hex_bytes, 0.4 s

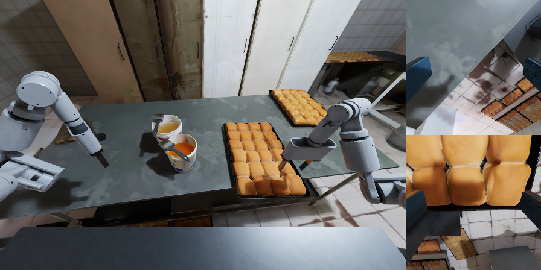R 417 567 350, 0 100 1, 100 0 1, 94. L -429 482 344, 0 100 -7, 74 -5 -67, 94. Base. Camera 743, 0 71 71, 100 0 0

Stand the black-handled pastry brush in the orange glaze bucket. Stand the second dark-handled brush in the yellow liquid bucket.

8008008008008008000008008008008008008000008768E37DA
